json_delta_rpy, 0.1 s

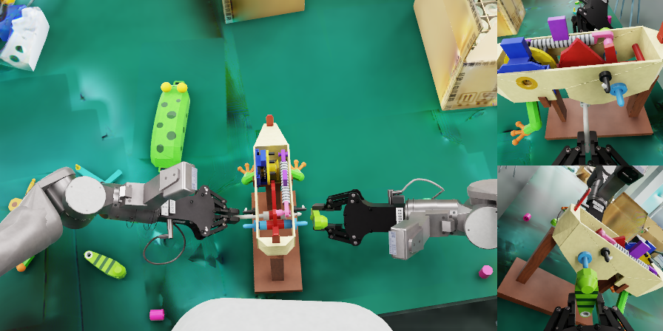R 393 -88 111, 17 96 -22, 80 0 60, 25. L 411 60 94, 4 -87 -50, -100 1 -9, 6. Camera 7 -6 1010, 48 3 -88, -4 -100 -6

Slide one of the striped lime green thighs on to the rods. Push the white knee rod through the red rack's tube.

{"right": {"position": {"x": 0.8, "y": 4.8, "z": -0.7}, "grip": 0.16}, "left": {"position": {"x": 0.8, "y": 0.6, "z": 0.0}, "rotation": {"roll": 0.1, "pitch": -0.1, "yaw": 0.1}, "grip": 0.00}}
